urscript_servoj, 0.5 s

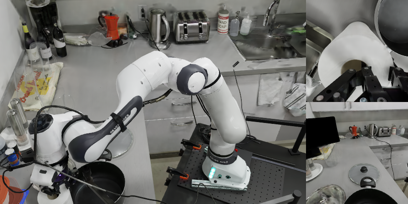R joints 25 30 32 -84 -17 109 -88, 443 527 257, 1 0 -100, -52 -85 0, 27. Camera -77 952 1165, 31 -71 -64, -92 -40 0
servoj([0.4416, 0.5223, 0.5600, -1.4678, -0.3051, 1.9017, -1.5441])
rq_move(177)

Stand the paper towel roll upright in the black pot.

servoj([0.4604, 0.5181, 0.5654, -1.3272, -0.2893, 1.7613, -1.5557])
rq_move(255)
